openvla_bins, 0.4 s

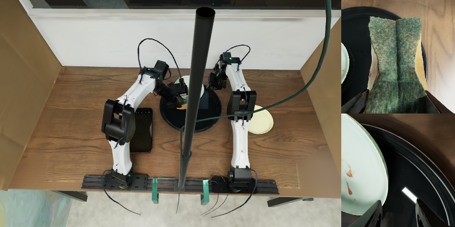R 232 -153 1133, -32 35 88, 93 28 23, 32. L 43 -56 939, 66 42 62, -2 84 -54, 49. Camera 959, 0 -53 -85

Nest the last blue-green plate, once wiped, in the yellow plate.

124 125 130 129 126 126 89 128 128 128 128 128 128 119
